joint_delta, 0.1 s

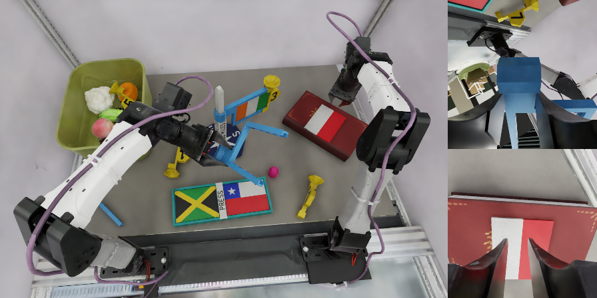R joints -11 127 117 -58 13 26, 483 -420 117, 32 -29 -90, -63 -78 3, 28. L joints -32 90 84 -60 40 -88, 225 11 262, -7 -71 -70, 76 -50 43, 38. Camera -33 32 816, 45 -3 -89, -7 -100 -1

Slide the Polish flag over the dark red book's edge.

R486518507519492511501 L500500500500500500462
